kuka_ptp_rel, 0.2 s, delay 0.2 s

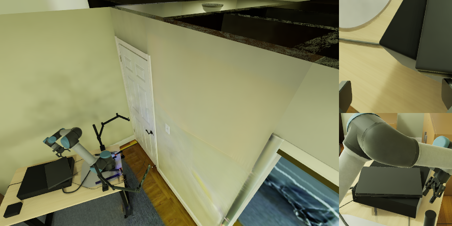R joints -216 -52 76 -74 -95 206, 499 -228 12, -57 31 -76, 76 56 -34, 85. Camera -422 1311 1686, -20 -75 -63, -97 26 0

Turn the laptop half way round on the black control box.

PTP_REL {A1 -0.15, A2 -0.85, A3 1.43, A4 -0.52, A5 0.36, A6 0.58}
GRIP(85.0)
